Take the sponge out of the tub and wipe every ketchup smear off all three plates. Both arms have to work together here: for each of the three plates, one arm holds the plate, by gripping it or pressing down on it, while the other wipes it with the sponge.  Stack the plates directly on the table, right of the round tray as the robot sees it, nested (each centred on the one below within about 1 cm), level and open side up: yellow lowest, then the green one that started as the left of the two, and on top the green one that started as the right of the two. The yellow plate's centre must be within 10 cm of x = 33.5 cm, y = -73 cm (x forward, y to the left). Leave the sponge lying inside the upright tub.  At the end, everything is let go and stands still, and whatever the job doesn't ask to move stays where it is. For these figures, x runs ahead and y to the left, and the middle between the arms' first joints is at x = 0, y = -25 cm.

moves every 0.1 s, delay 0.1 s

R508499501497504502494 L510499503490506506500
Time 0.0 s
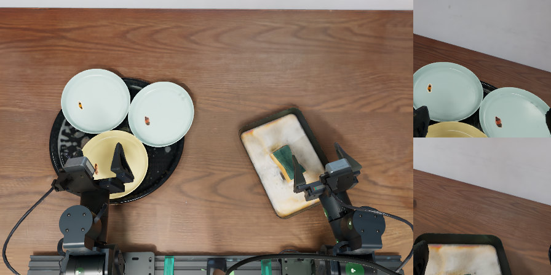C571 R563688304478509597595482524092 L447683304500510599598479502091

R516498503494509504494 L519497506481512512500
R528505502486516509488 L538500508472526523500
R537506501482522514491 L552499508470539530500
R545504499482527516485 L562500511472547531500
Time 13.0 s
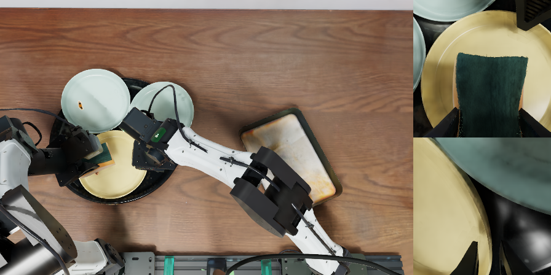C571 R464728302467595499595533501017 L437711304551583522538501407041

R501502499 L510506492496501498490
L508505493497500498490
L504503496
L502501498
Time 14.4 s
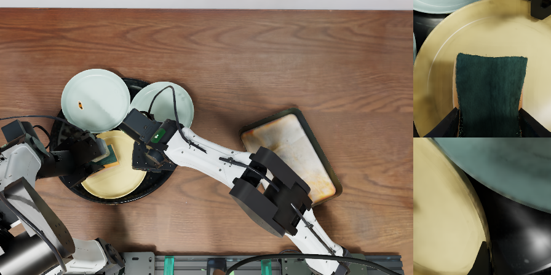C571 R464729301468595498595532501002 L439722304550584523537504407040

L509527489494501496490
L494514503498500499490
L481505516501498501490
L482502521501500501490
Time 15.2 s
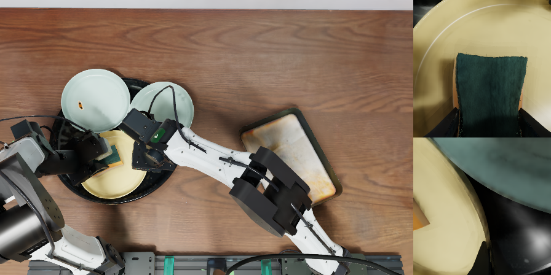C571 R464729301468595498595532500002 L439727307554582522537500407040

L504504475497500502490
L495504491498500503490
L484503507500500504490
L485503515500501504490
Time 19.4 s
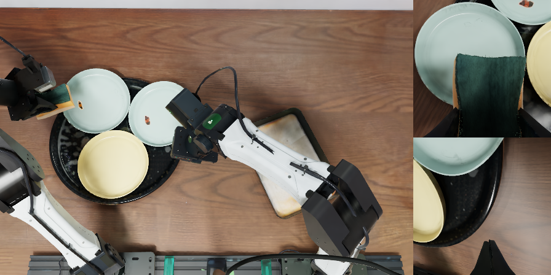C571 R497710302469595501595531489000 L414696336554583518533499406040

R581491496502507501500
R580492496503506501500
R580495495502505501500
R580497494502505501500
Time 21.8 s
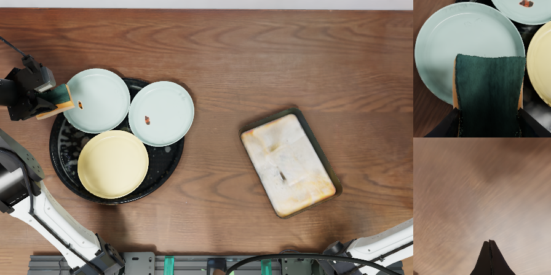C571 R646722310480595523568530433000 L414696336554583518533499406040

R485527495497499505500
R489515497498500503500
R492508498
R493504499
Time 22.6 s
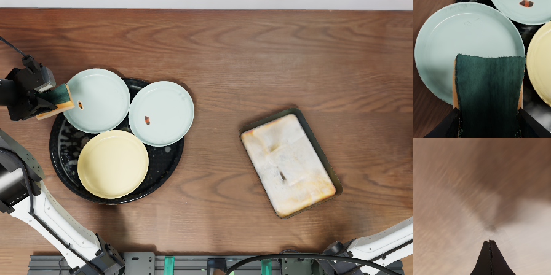C571 R643729308476595520567531432000 L414696336554583518533499406040

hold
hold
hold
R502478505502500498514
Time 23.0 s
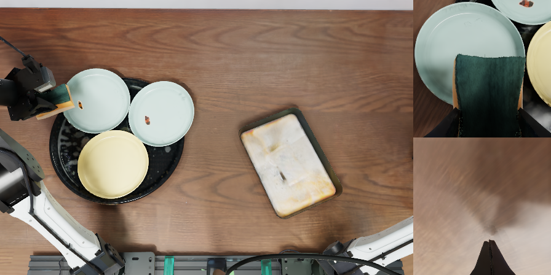C571 R642729308476595520567531432000 L414696336554583518533499406040

R503458509504499495509
R496435509504499495518
R493415509505500494511
R476422509506498493515
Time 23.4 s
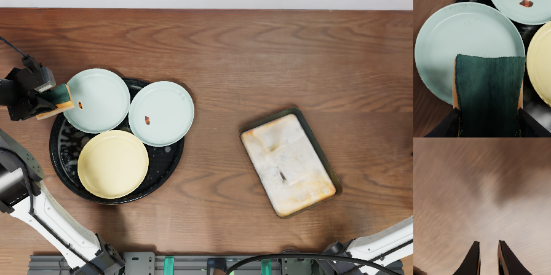C571 R638717307474595518566531432021 L414696336554583518533499406040

R460441508507497493509
R436466503504495497505
R423485497501494501500
R421493496500493501500
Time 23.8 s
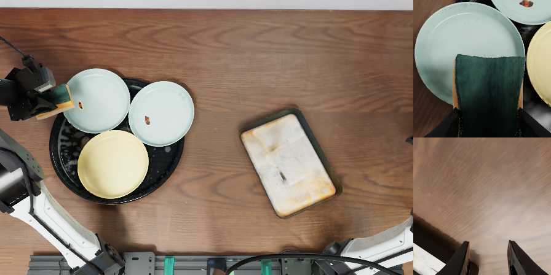C571 R619704309476595520573531439029 L414696336554583518533499406040

R422494496500494501500
R423492497501494500500
R424492497501494500500
R424493497501494500500
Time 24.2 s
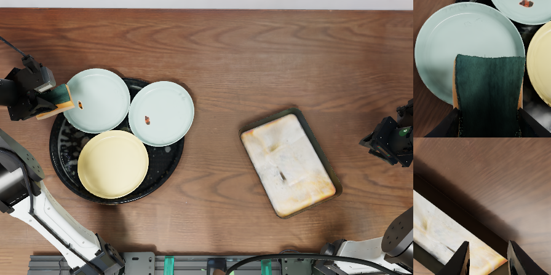C571 R591703308473595517580531448029 L414696336554583518533499406040

R425495497501494501500
R425495497501494501500
R425496497501493500500
R424493498501490500500
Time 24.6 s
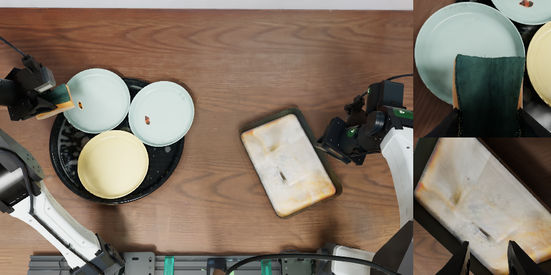C571 R563703307470594514586533462029 L414696336554583518533499406040

R424492499501487500500
R426492501501491499500
R426492507502496499500
R426493508502497499500
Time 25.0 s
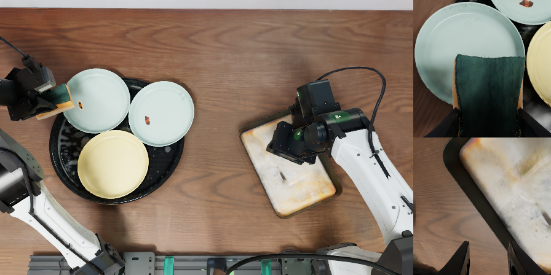C571 R535703304466594508592535479029 L414696336554583518533499406040

R426494505501496499500
R426494503500495498500
R425494504501495498500
R425494504502495498500
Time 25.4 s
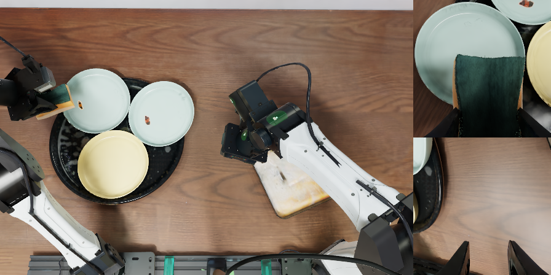C571 R508703302466594501593534490029 L414696336554583518533499406040

R426495503502495498500
R422494507504496500500
R417493512506496503500
R429508511505497502500
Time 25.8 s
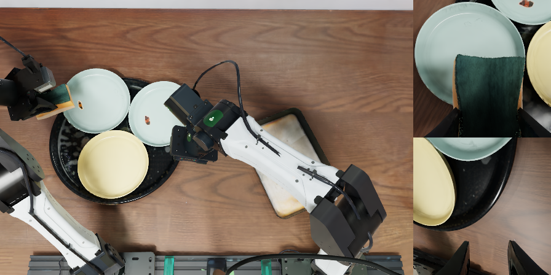C571 R481702301464593499593536500029 L414696336554583518533499406040

R444522508504499500500
R471535504501501496500
R488539502499502494500
R497523505501502496500
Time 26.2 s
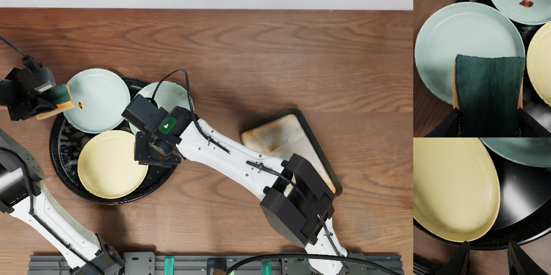C571 R467713300466594496594534502029 L414696336554583518533499406040

R499509507502502498500
R501502506503501498500
R501501505502501498500
R501502505502501498500
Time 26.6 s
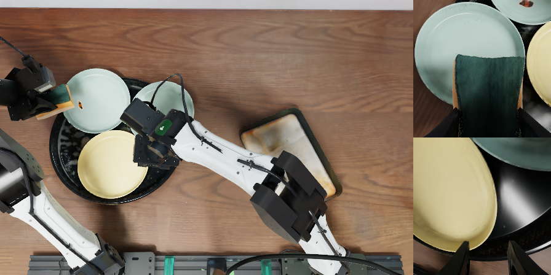C571 R467715300467594496594533501029 L414696336554583518533499406040

R501501505502501498500
R501501505
R500500504
R499499503
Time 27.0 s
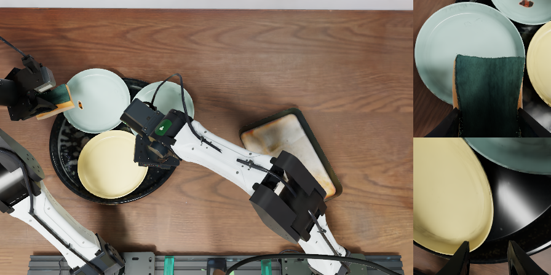C571 R468716301469595498595531501029 L414696336554583518533499406040

R498497503
R498497502
R499499501
hold
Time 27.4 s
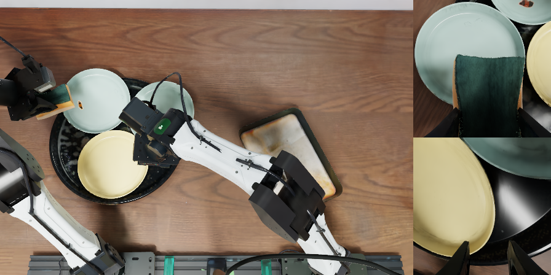C571 R467715302468595499595532501029 L414696336554583518533499406040

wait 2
R498513500500500501500
R496524501
R499535497
R504542492497500496500
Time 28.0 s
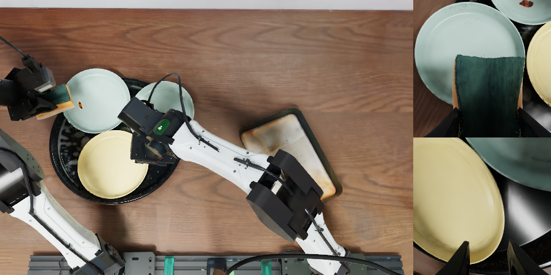C571 R464719303465594501594535502029 L414696336554583518533499406040

R503534492497500496486
R499524494498500498486
R499513496499500499493
R501508496
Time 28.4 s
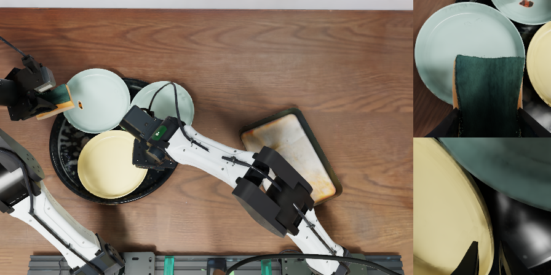C571 R464727302467594499594533501016 L414696336554583518533499406040

R502505496
R502504496
R502505497
R502504496
R502505496
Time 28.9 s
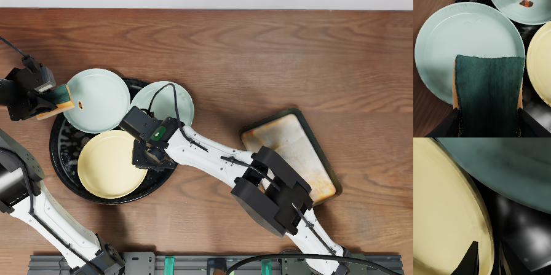C571 R464728302467594499594533501016 L414696336554583518533499406040

R502504497
R501502499
hold
hold
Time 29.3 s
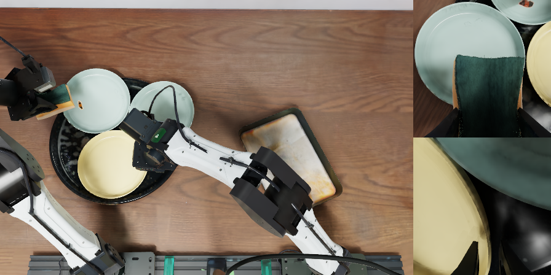C571 R464729301468595498595532501016 L414696336554583518533499406040

R501500500500500500484
R501500500500500500484
hold
hold
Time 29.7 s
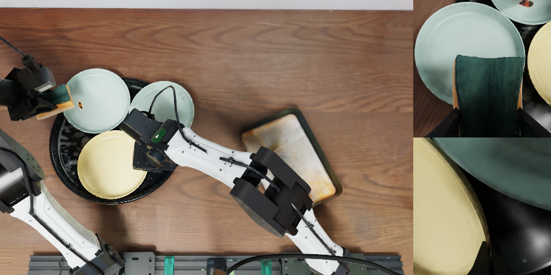C571 R464729301468595498595532501002 L414696336554583518533499406040

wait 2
R497484501501500502499
R494469501502500504499
R502450501502500502499
R510432502501500501499
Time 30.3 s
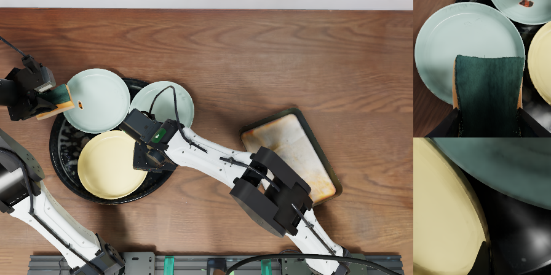C571 R466728300471596497596529499002 L414696336554583518533499406040

R504431505503499504499
R494438509506498508499
R491454509506498509499
R493466508504498507499
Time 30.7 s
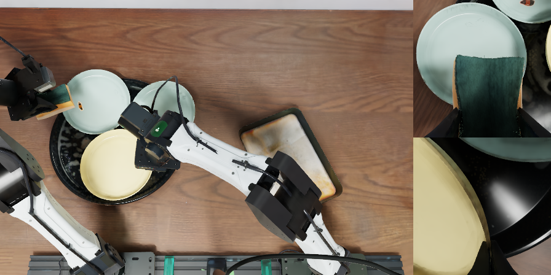C571 R469717299474596496597526499002 L414696336554583518533499406040

R494471507504499507499
R493471508504499507499
R493471508504499507499
R493471508504499507499
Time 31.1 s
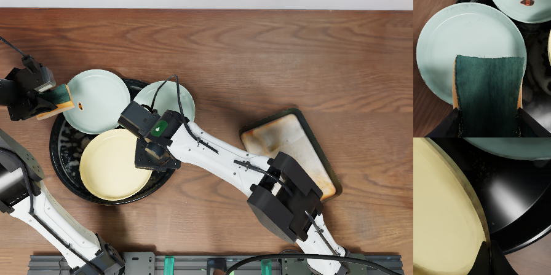C571 R469716299474596496597526499002 L414696336554583518533499406039

R493473507504499506499
R494479504503499505499
R497490501
hold
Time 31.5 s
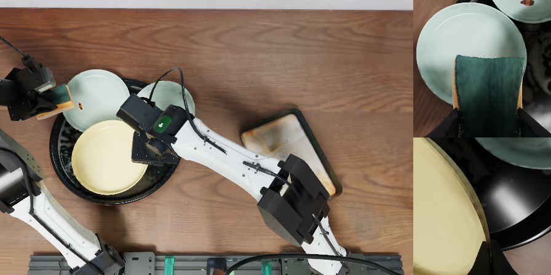C571 R467708301468595500595532501002 L414696336554583518533499406039

R501504499
R501504499
R501504499
R501504499
R501504499
R501504499
R501504500
R501504499
R501504500
R513508499499501499499
R525512498499502499499
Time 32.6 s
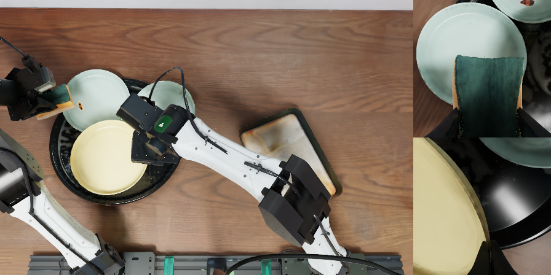C571 R468709301468595499595532501002 L414696336554582518533499406039

R548510497499504498499
R562499498500506499499
R574490498501507501499
R579489499501507502499
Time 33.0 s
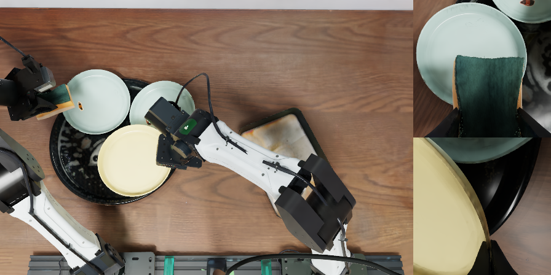C571 R487713300471596499596529493002 L414696336554582518533499406039

R582494497500506501499
R580498495500506500499
R578500494500505501499
R577499494500504501499
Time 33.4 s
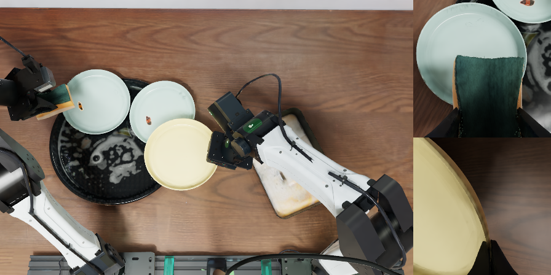C571 R516711300471596502594529481002 L414696336554582518533499406039

R576500495500504501499
R575501494500503501499
R573501495501503501499
R572501496501503502499
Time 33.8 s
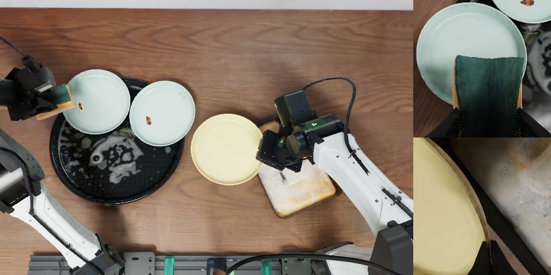C571 R544710300472596504591528469002 L414696336554582518533499406039

R572499505502506502499
R573498512503510502499
R572498509503506501499
R572498506
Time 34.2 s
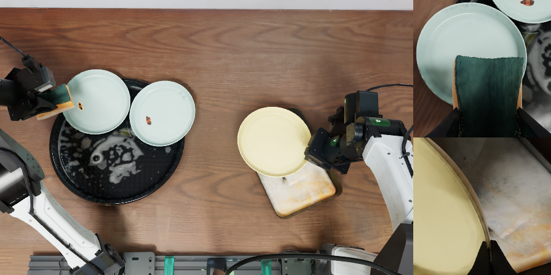C571 R571710303472595510583530454002 L414696336554582518533499406039

R572499505502500501499
R573501506502502501499
R573501507502504502499
R573501506502505502499
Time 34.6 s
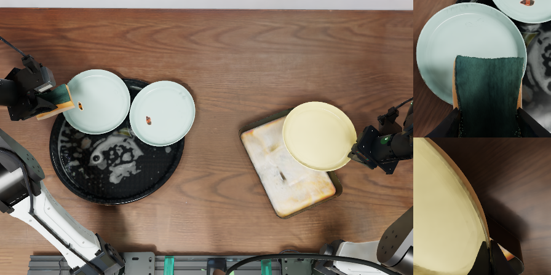C571 R597709304473595512578530445002 L414696336554582518533499406039

R573501507502506502499
R572502507501507502499
R579504513504507499499
R586506518506508495499
